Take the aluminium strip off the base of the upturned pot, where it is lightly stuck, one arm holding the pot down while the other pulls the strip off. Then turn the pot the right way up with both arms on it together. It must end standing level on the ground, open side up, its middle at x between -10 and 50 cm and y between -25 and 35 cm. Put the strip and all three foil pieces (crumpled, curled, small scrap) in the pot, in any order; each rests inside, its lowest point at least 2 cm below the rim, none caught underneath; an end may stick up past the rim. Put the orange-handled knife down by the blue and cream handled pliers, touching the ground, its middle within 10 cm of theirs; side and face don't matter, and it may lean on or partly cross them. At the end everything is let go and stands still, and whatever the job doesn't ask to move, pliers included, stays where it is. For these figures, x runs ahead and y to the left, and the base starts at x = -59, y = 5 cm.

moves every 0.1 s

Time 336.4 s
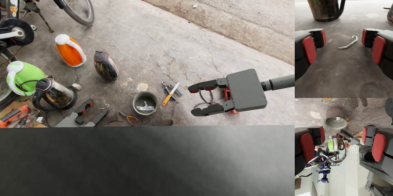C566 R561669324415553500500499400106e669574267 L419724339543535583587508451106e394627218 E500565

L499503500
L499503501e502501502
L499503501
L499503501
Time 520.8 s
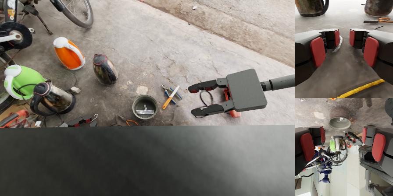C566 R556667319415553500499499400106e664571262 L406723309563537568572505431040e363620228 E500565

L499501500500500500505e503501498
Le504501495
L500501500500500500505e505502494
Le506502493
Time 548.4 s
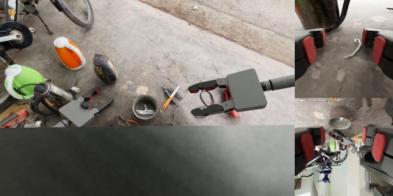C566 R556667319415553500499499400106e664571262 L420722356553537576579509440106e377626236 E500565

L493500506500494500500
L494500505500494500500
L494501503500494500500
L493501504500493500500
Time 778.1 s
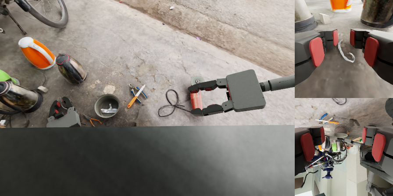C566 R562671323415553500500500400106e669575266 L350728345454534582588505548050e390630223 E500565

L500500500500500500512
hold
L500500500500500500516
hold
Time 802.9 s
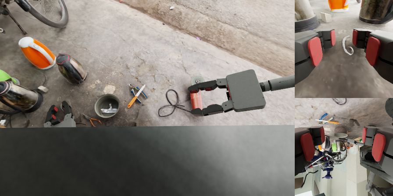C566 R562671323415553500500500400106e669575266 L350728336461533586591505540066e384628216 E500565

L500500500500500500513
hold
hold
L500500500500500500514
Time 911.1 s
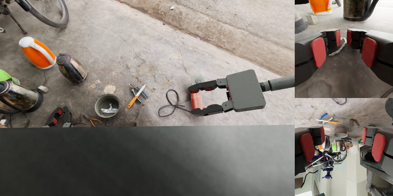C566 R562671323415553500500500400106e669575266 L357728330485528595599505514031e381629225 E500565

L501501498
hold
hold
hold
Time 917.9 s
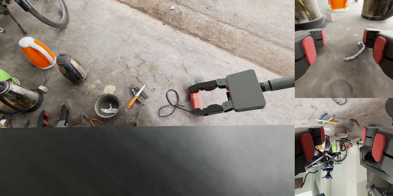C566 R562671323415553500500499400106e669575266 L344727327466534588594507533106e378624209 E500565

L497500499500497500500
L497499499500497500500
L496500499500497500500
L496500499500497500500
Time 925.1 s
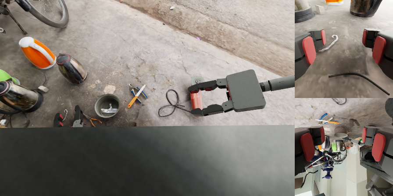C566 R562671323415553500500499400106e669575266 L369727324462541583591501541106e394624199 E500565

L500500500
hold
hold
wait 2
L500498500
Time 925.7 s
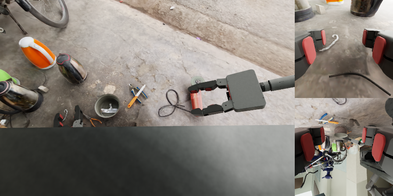C566 R562671323415553500500499400106e669575266 L368727324462541583591501541106e394624199 E500565

L500496500
L499497503
L499499505
L499500506
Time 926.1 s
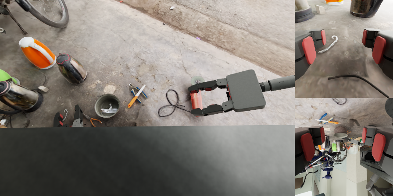C566 R562671323415553500500499400106e669575266 L368727325462541583591501541106e394624199 E500565

L499500506
L499499506
L499499505
L499500503
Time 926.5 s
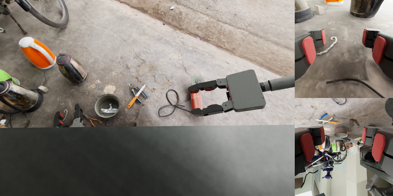C566 R562671323415553500500499400106e669575266 L368727327462541583591501541106e394624200 E500565

L501501501
L502502501
L503502501
hold
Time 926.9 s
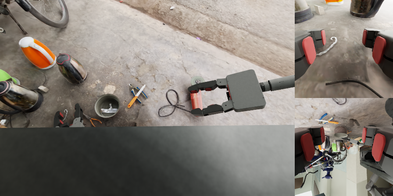C566 R562671323415553500500499400106e669575266 L368727327462541583591501541106e394625201 E500565

L502500500
L503500501
L503500501
L503500501
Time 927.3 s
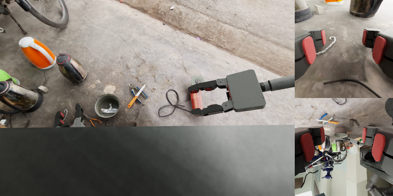C566 R562671323415553500500499400106e669575266 L369727328462541583591501541106e394625201 E500565

L502500500
L502500500
L503500501
L504499501
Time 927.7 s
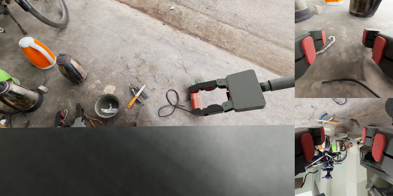C566 R562671323415553500500499400106e669575266 L370727328462541583591502541106e395625202 E500565

L504499501
hold
hold
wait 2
L500499496502505501500
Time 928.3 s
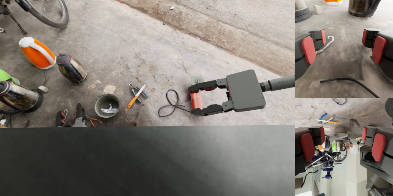C566 R562671323415553500500499400106e669575266 L371727328463540584592501540106e395625202 E500565

L501499494504510501500
L501498495503509501500
L501499496503508501500
L502500495503509501500
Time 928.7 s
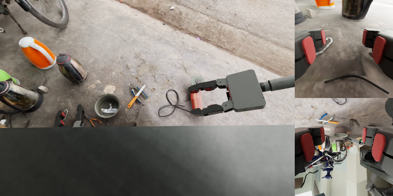C566 R562671323415553500500499400106e669575266 L372726327472536589595500530106e387625203 E500565

L502500495503509502500
L500499497502505501500
L502499501
L504500501
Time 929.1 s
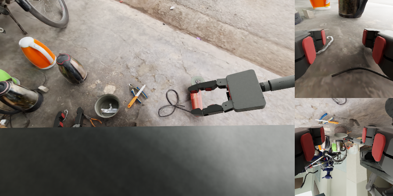C566 R562671323415553500500499400106e669575266 L372728324479534592598502522106e383625205 E500565

L505501501
L504501501
L502500501
L502499501
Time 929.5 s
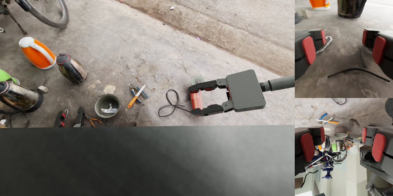C566 R562671323415553500500499400106e669575266 L373728325479534592598502522106e384625206 E500565

L503500501500499500500
L504500501500498500500
L504500502
L502500501
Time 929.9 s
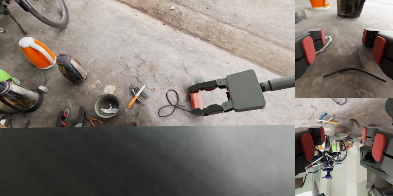C566 R562671323415553500500499400106e669575266 L375728325478534591597502523106e386626206 E500565

L502500501500498500500
L503500501
L504500502500498500500
L503500502
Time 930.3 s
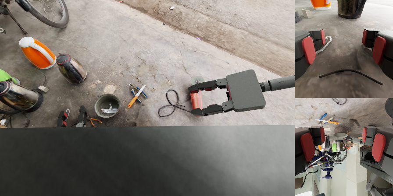C566 R562671323415553500500499400106e669575266 L376727326475533591597501526106e389626206 E500565

L502500501
hold
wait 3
L496498499
L493496498
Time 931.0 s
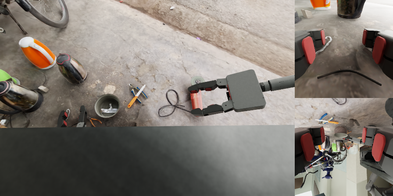C566 R562671323415553500500499400106e669575266 L376727327475533591597501526106e389626206 E500565

L495497498
L495498498501502500500
L494498499501504501500
L493497500501505501500
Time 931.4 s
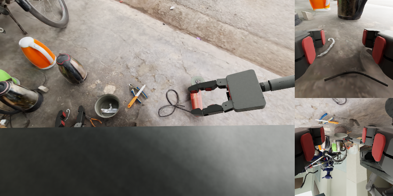C566 R562671323415553500500499400106e669575266 L373726326478532592597502523106e385625206 E500565

L495497500500505501500
L495498500500505501500
L495500499500505501500
L495499499501504501500
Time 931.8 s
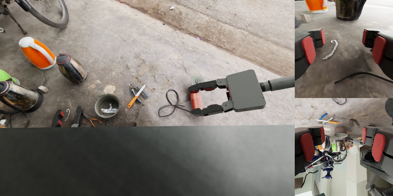C566 R562671323415553500500499400106e669575266 L371726326483532593599503517106e380624206 E500565

L496498500501503501500
L497498500500503501500
L496499500500504500500
L497499500
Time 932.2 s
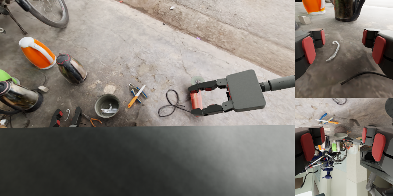C566 R562671323415553500500499400106e669575266 L370725326488531594599504511106e376624208 E500565

L498499501501502501500
L497500500501502501500
L498500500500503500500
L497499501500503500500
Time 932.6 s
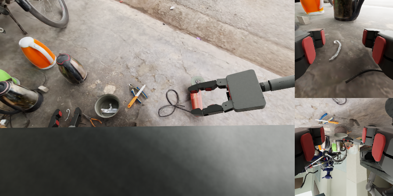C566 R562671323415553500500499400106e669575266 L368725325491531595600504508106e375624210 E500565

L496499500500503501500
L496500499500504501500
L497499500501504501500
L498499501
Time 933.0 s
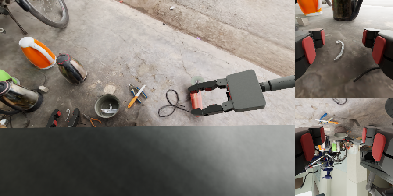C566 R562671323415553500500499400106e669575266 L367726325495530595600506503106e372623212 E500565

hold
hold
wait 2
L499500502500500500481
L497500504500500500481
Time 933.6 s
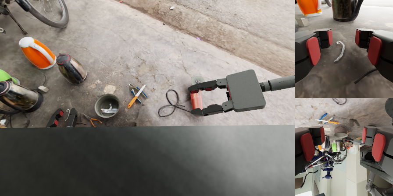C566 R562671323415553500500499400106e669575266 L366725326495530595600506503082e372624213 E500565

L498500502500500500516
L499501501500500500477
L500502500500500500480
L500503500500500500522
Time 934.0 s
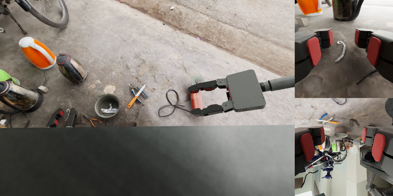C566 R562671323415553500500499400106e669575266 L366726326495530595600506503064e373624214 E500565

L500503499
L500502500500500500511
L500502500500500500505
L501503499
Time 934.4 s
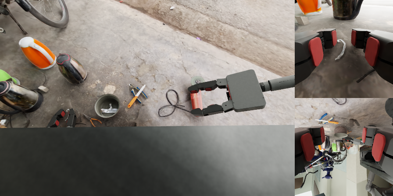C566 R562671323415553500500499400106e669575266 L366727326495530595600506503050e374625216 E500565

L501503499500500500515
L500502499
L500502499
L501503499500500500520
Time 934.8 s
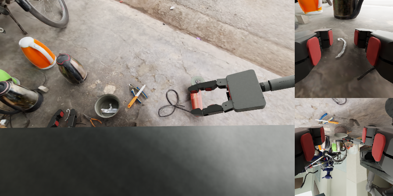C566 R562671323415553500500499400106e669575266 L366728325495530595600505503063e377627219 E500565

L501503499
L500503498500500500510
L501502499
hold
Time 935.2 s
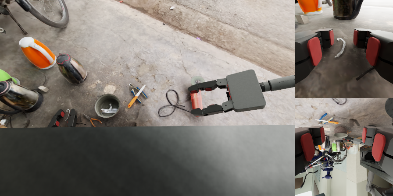C566 R562671323415553500500499400106e669575266 L366728325495529596600505503067e379628222 E500565

hold
L500502499
L500502499
hold
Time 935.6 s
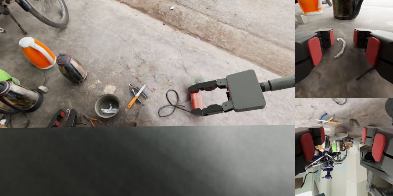C566 R562671323415553500500499400106e669575266 L366728325495529596600505503067e380628222 E500565

hold
hold
hold
L501502499499500500495
L501502499499500500495
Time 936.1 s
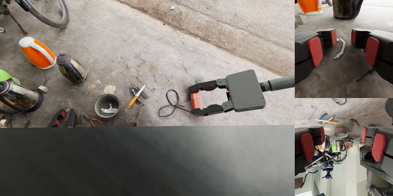C566 R562671323415553500500499400106e669575266 L366728326495529596600505503055e379628222 E500565

L500502498499500500509e502501502
L500500500500500500500
L500500500500500500500 B500500500
L501501499500500500516
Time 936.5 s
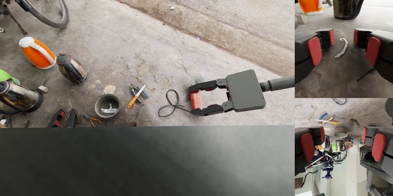C566 R562671323415553500500499400106e669575266 L366728325495529596600505504060e379628222 E500565

L500501499
L501500500500500500506
Le496498495
Le496498495
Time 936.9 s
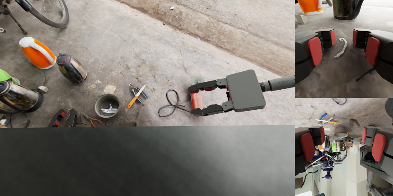C566 R562671323415553500500499400106e669575266 L366728326495529596600505504061e380628223 E500565

Le496498496
Le496498496
Le496498496
Le496498496
